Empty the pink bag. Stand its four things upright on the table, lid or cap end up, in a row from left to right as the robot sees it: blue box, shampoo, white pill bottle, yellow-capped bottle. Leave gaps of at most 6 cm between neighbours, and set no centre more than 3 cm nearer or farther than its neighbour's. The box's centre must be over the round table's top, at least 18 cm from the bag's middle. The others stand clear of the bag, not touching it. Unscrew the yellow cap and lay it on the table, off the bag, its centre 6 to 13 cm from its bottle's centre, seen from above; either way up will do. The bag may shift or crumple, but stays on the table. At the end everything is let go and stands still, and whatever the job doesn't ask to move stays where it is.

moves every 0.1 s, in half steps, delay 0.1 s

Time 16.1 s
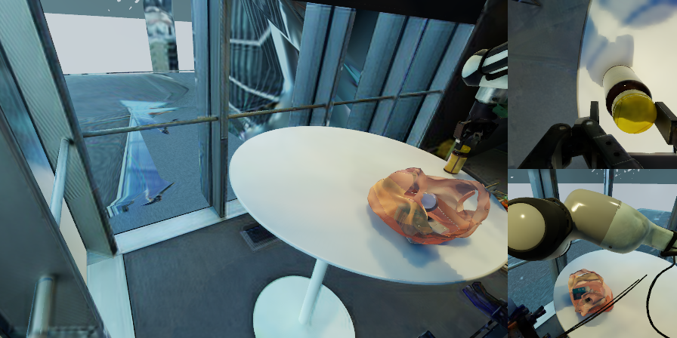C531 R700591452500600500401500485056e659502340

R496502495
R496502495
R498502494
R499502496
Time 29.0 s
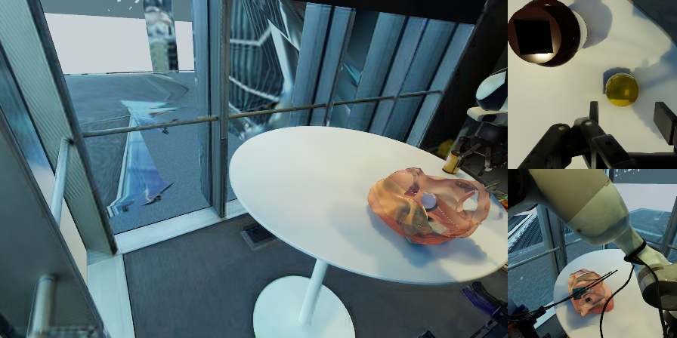C531 R691598427499600504556504417057e662474325

R433382408504498499500
R439398413
R447412419504502499500
R452428424506502498500
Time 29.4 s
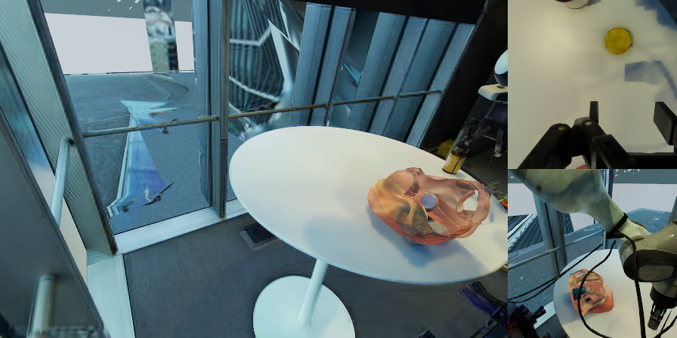C531 R680581417497600506559507419057e659460311

R455438427506504498500
R451448428507504496500
R447454429508504498500
R441462429508502498500
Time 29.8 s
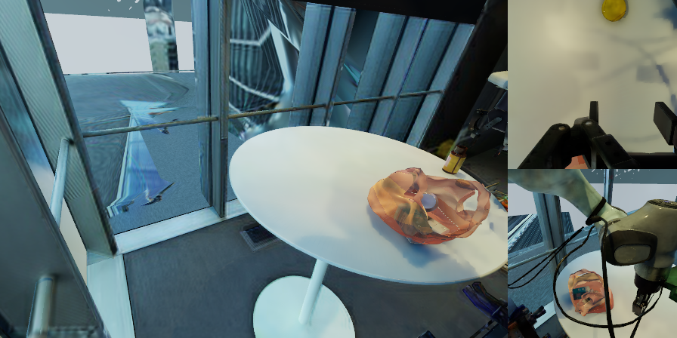C531 R672572408495599509560510420057e658452298

R439468430510502497500
R437476430510502497500
R435482429510504497500
R435486429510504499500
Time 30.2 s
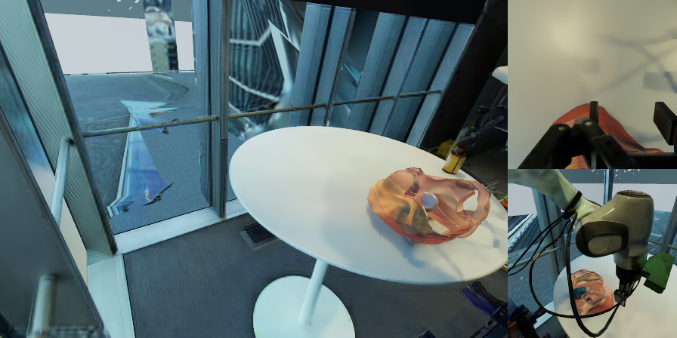C531 R662569398495599512561513422057e658447286

R435488431510504499500
R436488433510504499500
R436488435510504499500
R436488435510504499500
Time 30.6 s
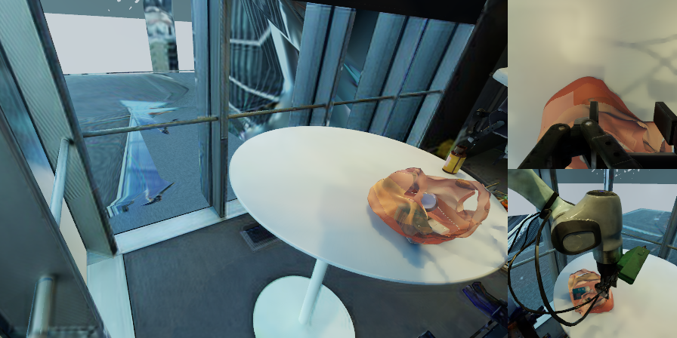C531 R651568387494599516561516423057e658445276

R435486437511502501500
R435486437511502501500
R435486437511504501500
R434490439511504501500
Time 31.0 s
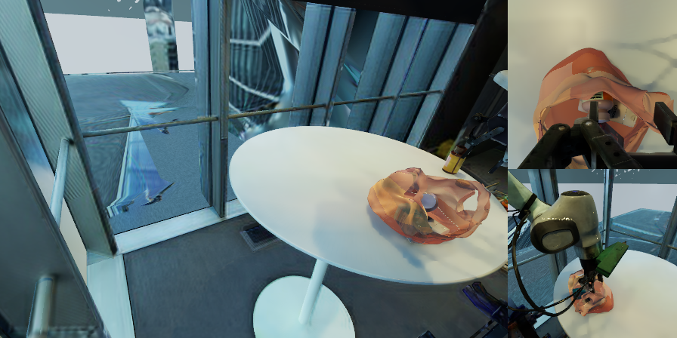C531 R640568377493598519562519424057e658444266

R432494442511504501500
R436516457511502501500
R442536470513502503500
R457554493511502503500
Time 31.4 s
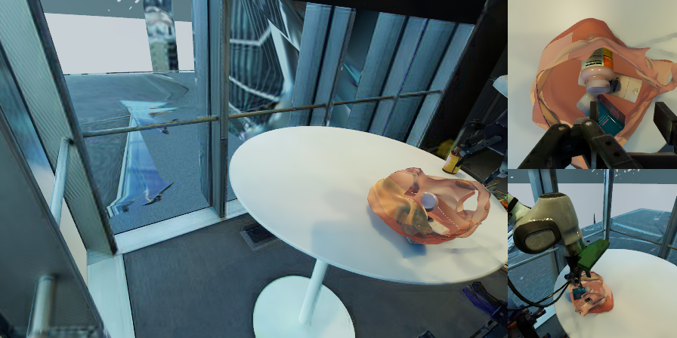C531 R630570367492597523563523426057e658444259

R469560509509504502500
R477560521506504500500
R483544528
R483538530
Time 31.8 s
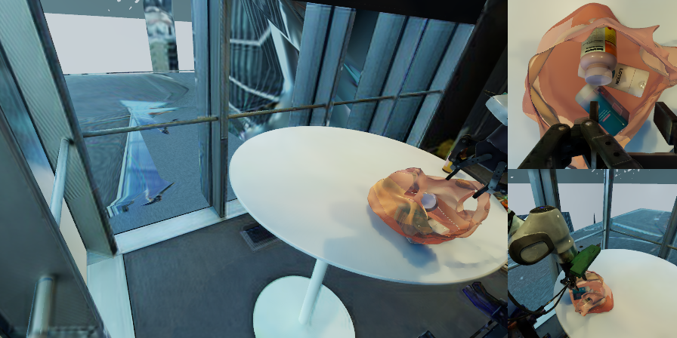C531 R626578365491596527564527428057e657443263

R488532530
R488528532502504501500
R490526532
R490524532
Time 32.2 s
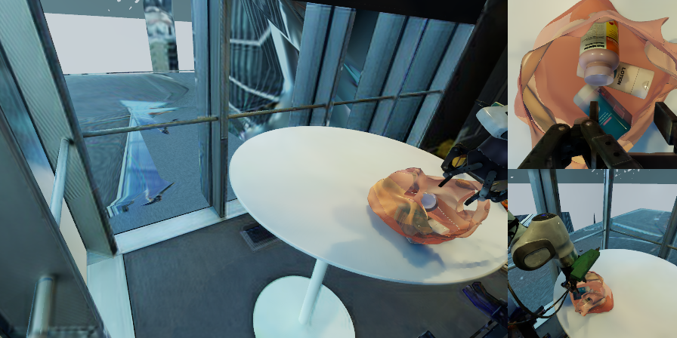C531 R625582365491596528564527428057e655444269

R490522532
R490522532502504501500
R489520534
R493516533
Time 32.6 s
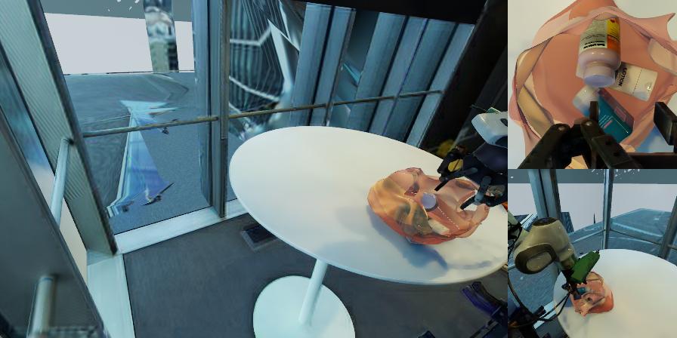C531 R624585365490595529564528428057e654444273

R494510531
R494506531
R496502530
R496502530
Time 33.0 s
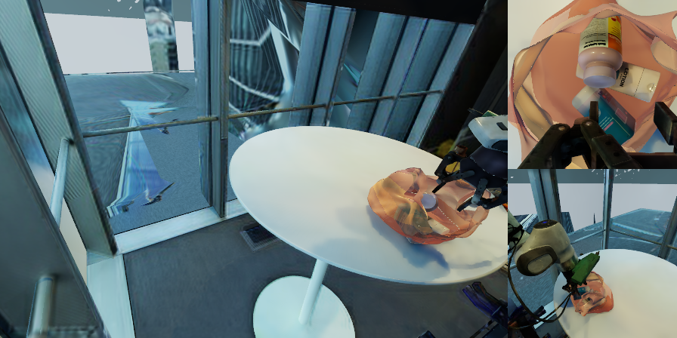C531 R623587366490595529564528428057e653445275

R496500530
R497502526
R497504518
R498504509
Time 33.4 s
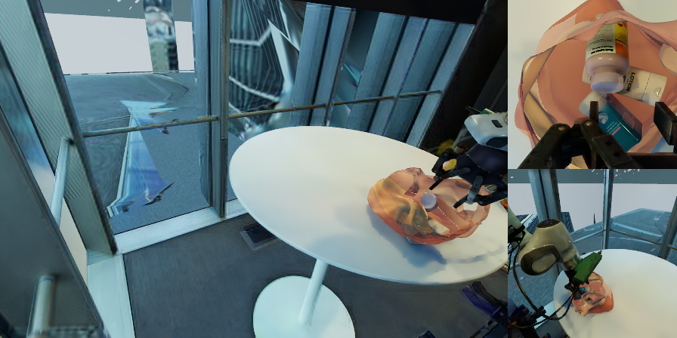C531 R623587369491595529563529427057e653445277

hold
hold
R501498498
R501496498
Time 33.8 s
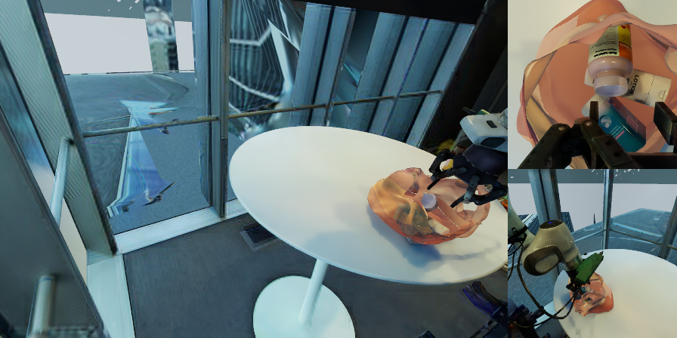C531 R623587370491595529562529427057e652445279

R501496498
R501496498
R501496498
R501496498
R501496498
R501496498
R501496496
R501498496
R501498496
R501500496
R501500496
R501502496
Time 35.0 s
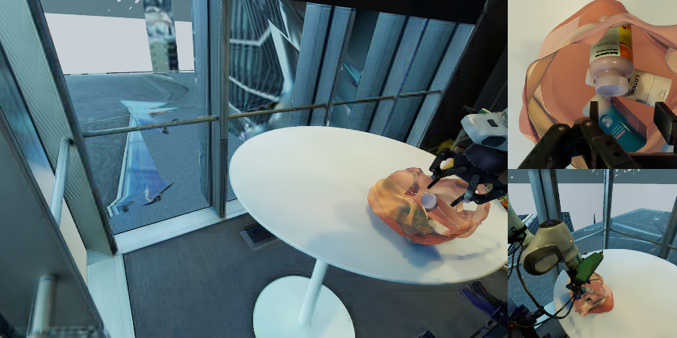C531 R623587370491595530562529427057e652445278

hold
hold
hold
hold
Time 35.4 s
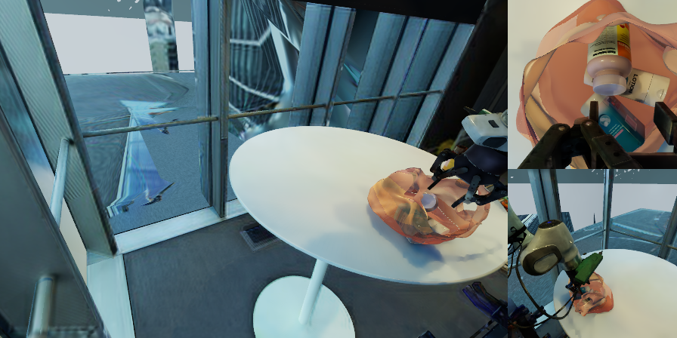C531 R623587369491595529562529427057e652445279

hold
R499512513
R500526523502502499500
R499542534
R498558546500506500500
R492566548
R486570545
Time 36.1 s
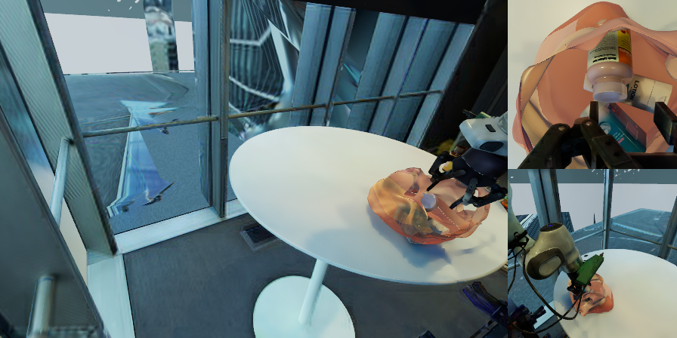C531 R624590371491595530562529427057e652446283

R482562540
R484556533
R488540526
R492528523
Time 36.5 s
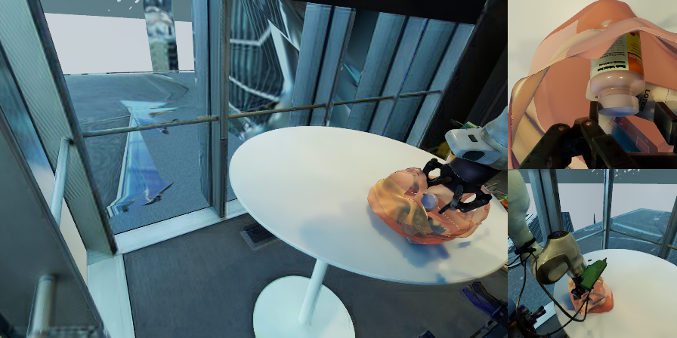C531 R622597375491595530561529426057e649449292

R495518518
R494512516
R495512514502502499460
R495512514502502499460
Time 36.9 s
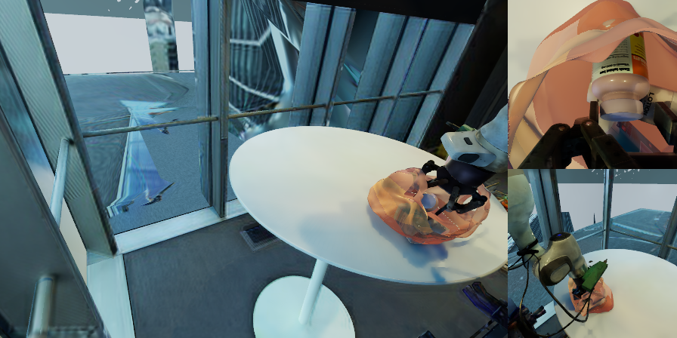C531 R622599376491595530561529426055e648451295

R495512512502502499460
R496510509500500500460
R499508504500500500461
R501506502500500500461
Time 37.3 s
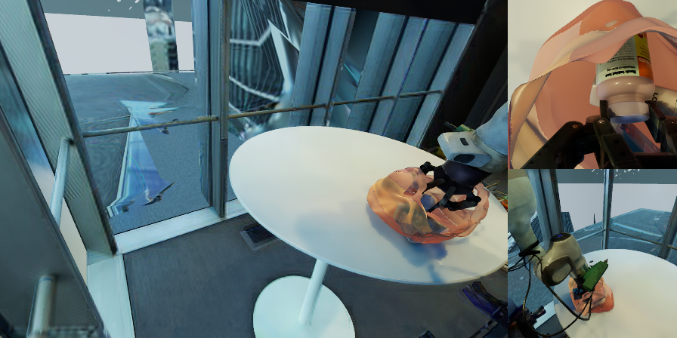C531 R621599377491595531561529426039e646451296

R498486484498500499461
R491468467
R488440449491494496490
R483412432486492495490e545452371
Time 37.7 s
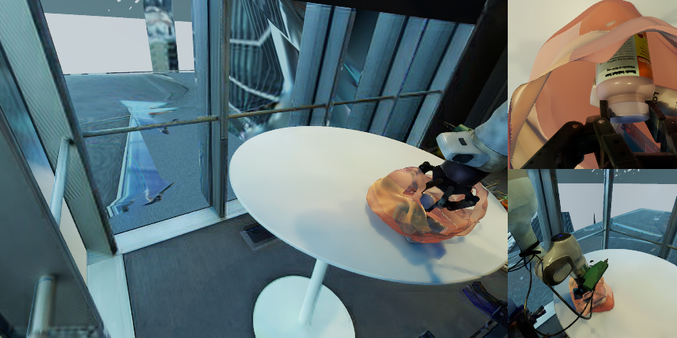C531 R621599377492595531561529426039e646451294

R491378430482488495490
R502350433481484493490
R515330448481482493490
R518366460486486495490e546476352
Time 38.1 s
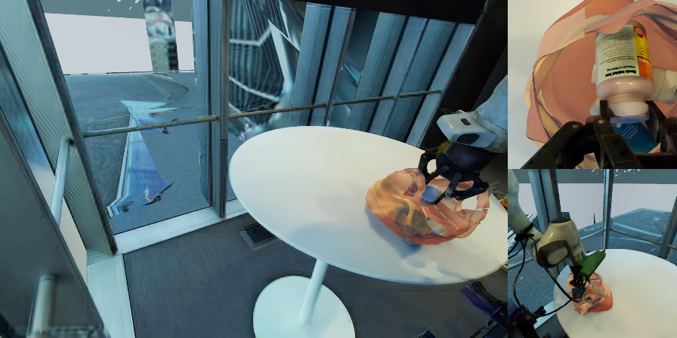C531 R618587372494597522565520427039e650446281

R517362470486486495490e537488371
R518362483484484496490
R521348494480484495490
R515380496485486498490
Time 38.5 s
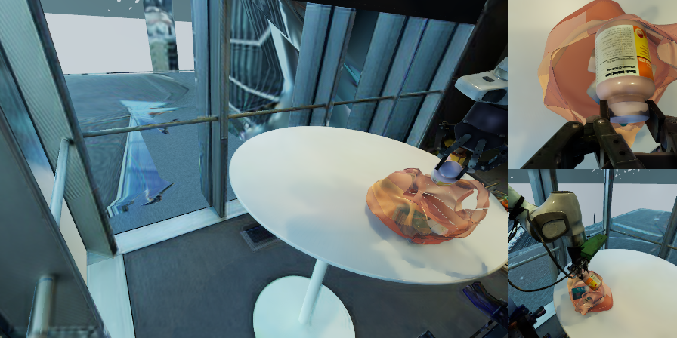C531 R620568370497599515569513429039e656443265

R510420491490490501490
R503462482492492502490
R502486477494494502490
R502492477494494502490
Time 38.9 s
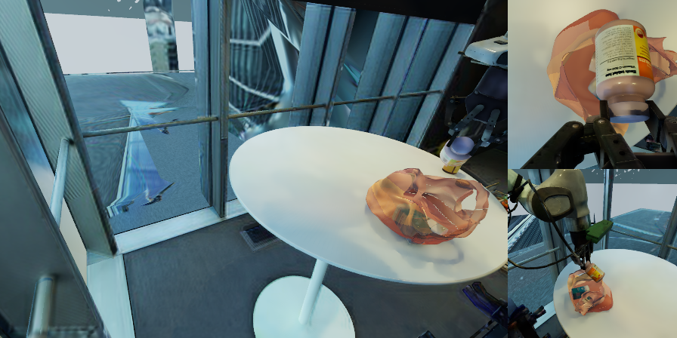C531 R621556372498599512571509430039e658443261

R500490479495494504490
R502490483497494503490
R501488487
R502490491
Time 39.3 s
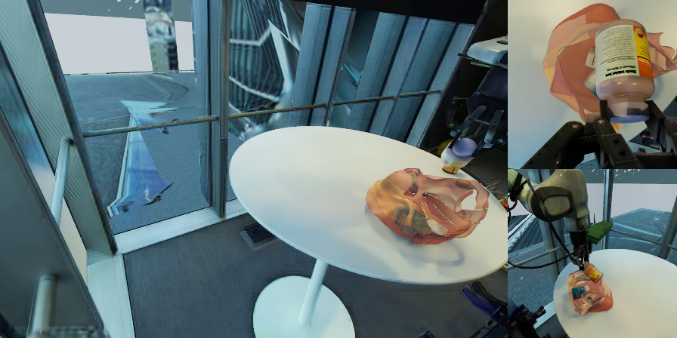C531 R621556370497600509572508432039e658443260

R500494494
R501500496
R501504498
R501506498
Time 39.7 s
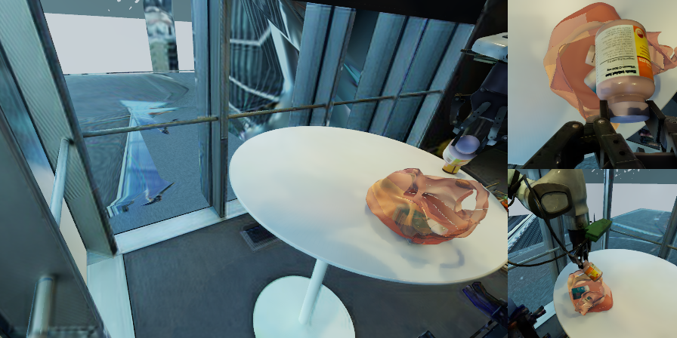C531 R621554369497599510573509432039e658444258

R500504500
hold
hold
hold
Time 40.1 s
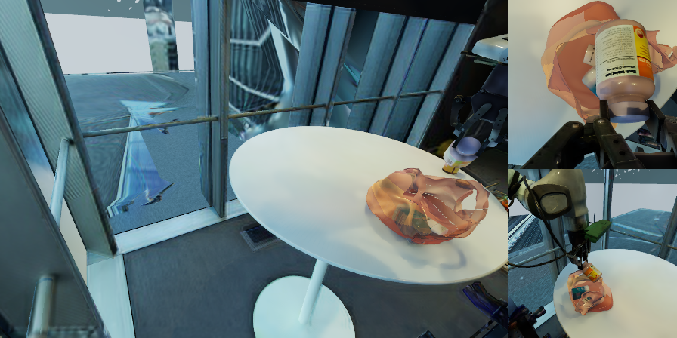C531 R621555369497600509573508432039e658444258

hold
hold
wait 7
R515500519500512506490
R529498538502524514490
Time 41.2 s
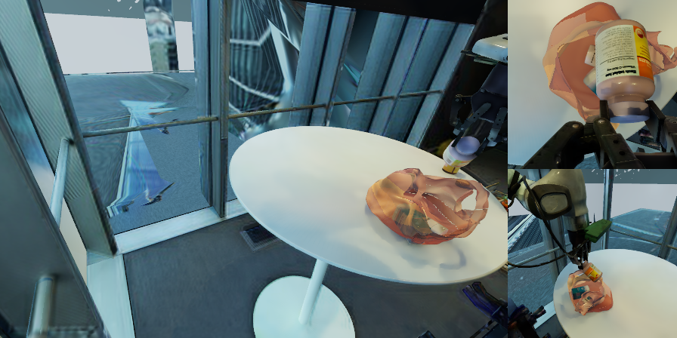C531 R621555369497599510573509432039e658444258

R548496560501538520490
R558496573503546524490
R560496581503548526490
R557498586501550527490
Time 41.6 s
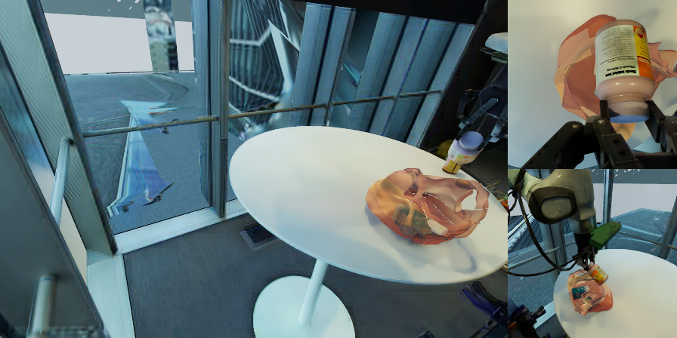C531 R628553376488598513559518421039e659444260

R555500588501550527490
R554500589501550527490
R554504591501550527490
R554506591501550527490
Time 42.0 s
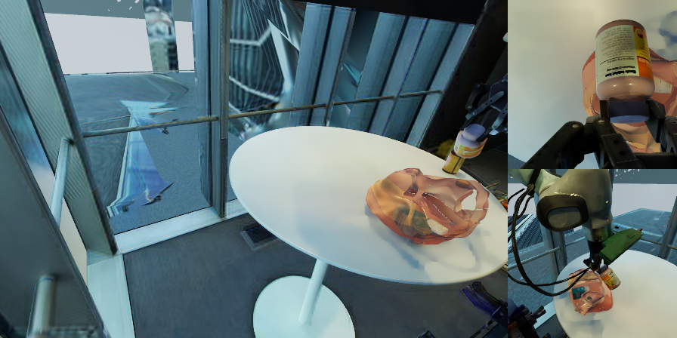C531 R637552387477595520535527410039e659444265

R556510590499550527490
R556512590499548527490
R556516590501548527490
R557518592501548527490
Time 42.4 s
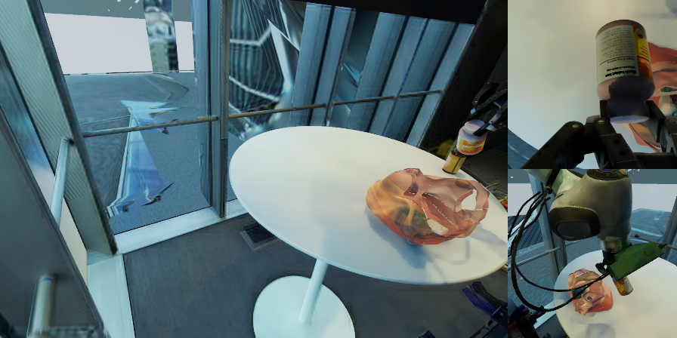C531 R645553398469591529506532405039e659444273

R557522592501546525490
R557524592503544524490
R557524594503544524490
R557526594503544526490
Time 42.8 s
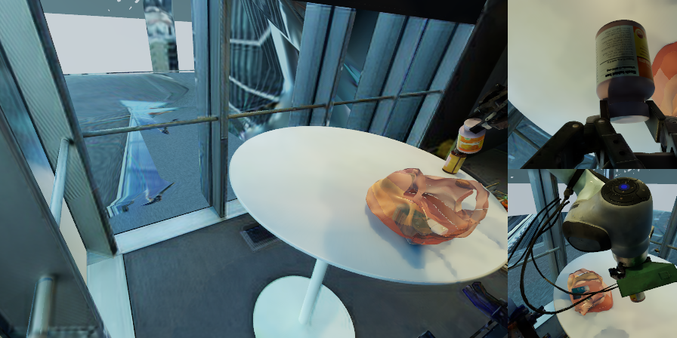C531 R654554409465585539477532408039e659446281

R559526594503544526490
R560526596503544526490
R560526598503542526490
R558524598505542526490
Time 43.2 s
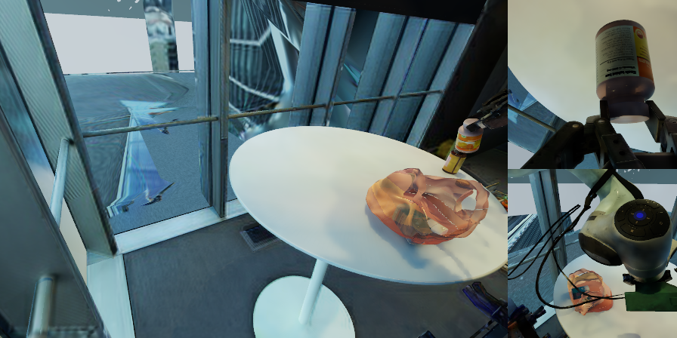C531 R663557420464579549450528418039e658449291

R556526599504544524490
R556528597504544524490
R548536591503544526490
R542544584504544528490
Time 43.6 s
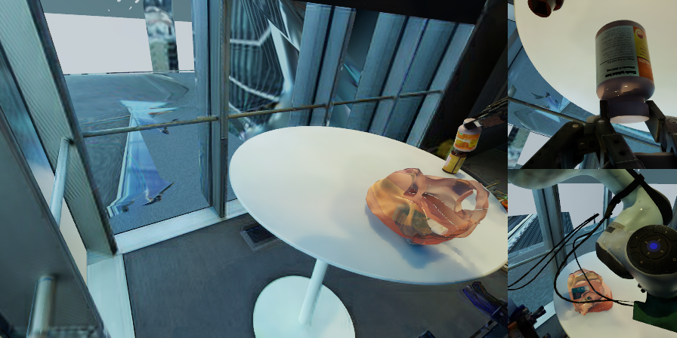C531 R672560431467573560429522433039e659453300

R533558574504546528490
R524568566504546528490
R515582554503546526490
R510590545503544526490
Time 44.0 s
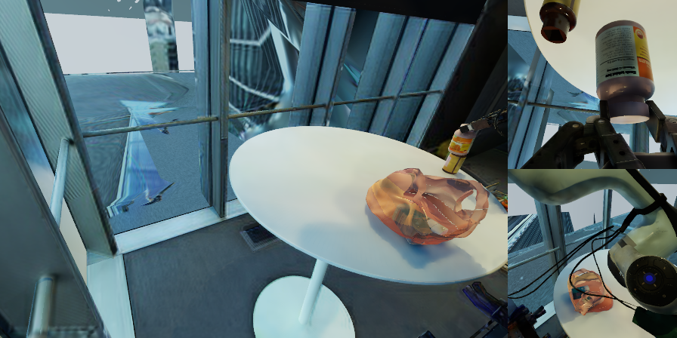C531 R678567439472567569412511454039e659459309

R506594538504540524490
R505588534505534519490
R507564531503522512490
R504552528504512505490
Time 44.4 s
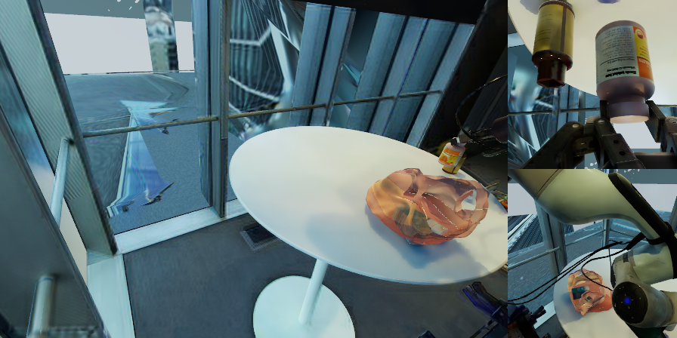C531 R679580441479563575403499474039e659465317

R502542529502506501490
R499536525504504501490
R498528523
R498526521
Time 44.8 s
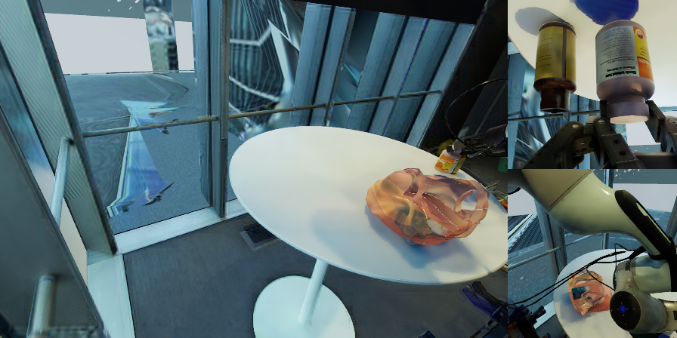C531 R680587442482563576402496480039e659468321

R495522520
R495522520
R495522520
R493522521
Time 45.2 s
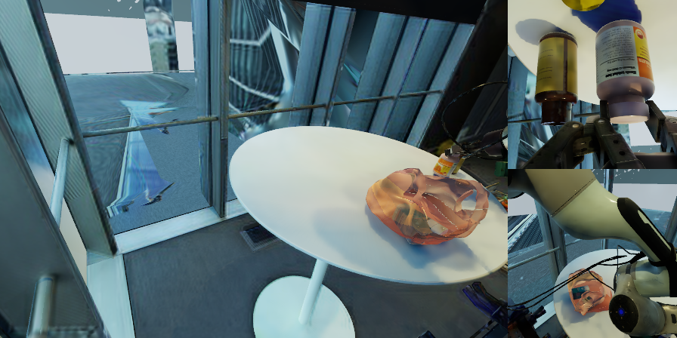C531 R680590442483563576402496482039e659470322

R493522521504496499490
R493516521504496499490
R493510521504494499490
R493504521506494498490
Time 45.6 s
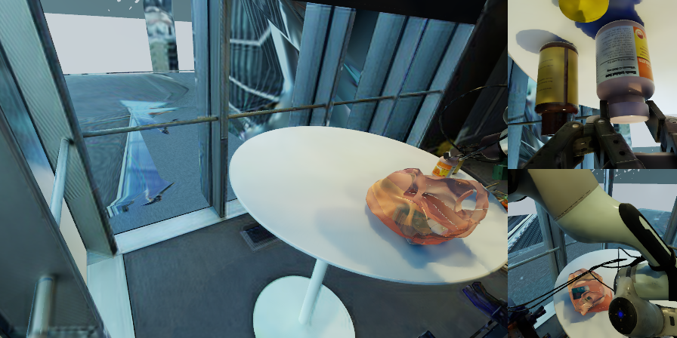C531 R681593442484563576402496482039e659472324

R493502521506494498490
R493502521504494499490
R493502521504494501490
R494504516
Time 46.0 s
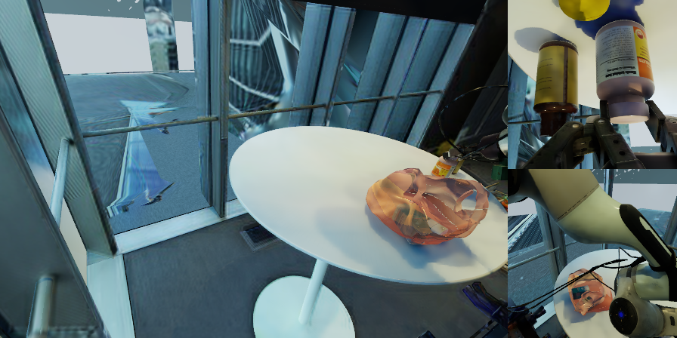C531 R680593443483563576402497481039e659472324

R497504511
R499504504
hold
R498504499
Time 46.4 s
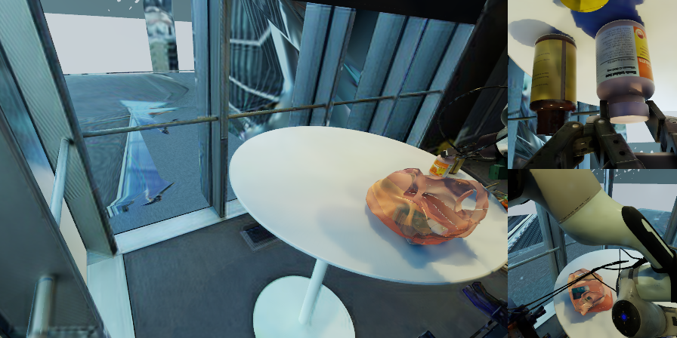C531 R680593445482561577402496480039e659473325

R499504498
R499504498
R499500498500500500518
R500498500500500500518
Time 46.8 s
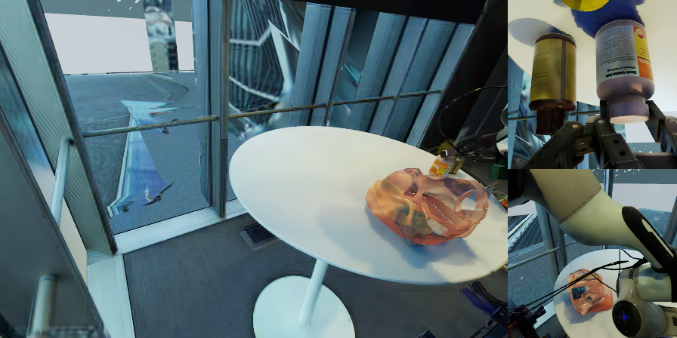C531 R680593445482561577402497479039e659473325

R500498500500500500518
R500496500500500500511
R503476489
R506454476
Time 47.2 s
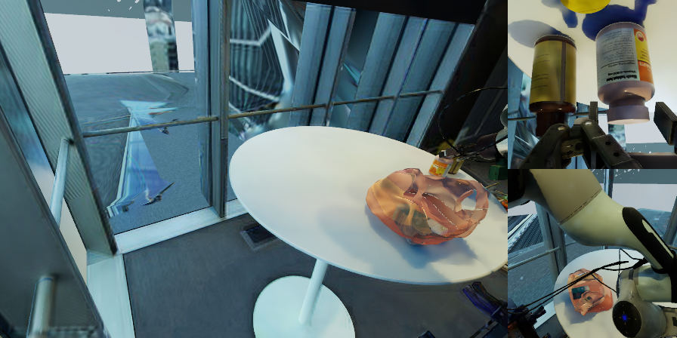C531 R680594445482562577402497479057e659473325

R505428457498502501500
R501406437
R482404420492502500500
R464408408485500500500
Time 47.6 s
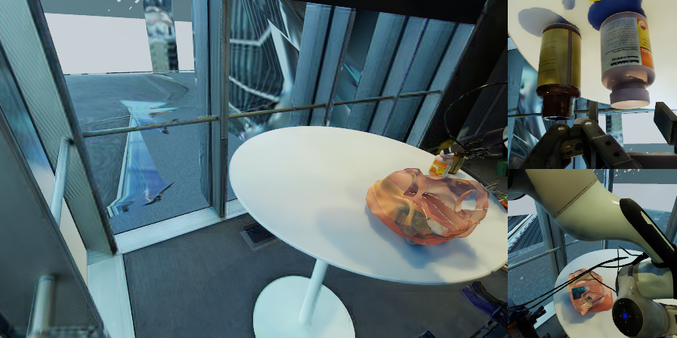C531 R681588443482562577403499478057e660469321

R446422403479498498500
R433434400476498496500
R427444400476498496500
R425450400476498496500
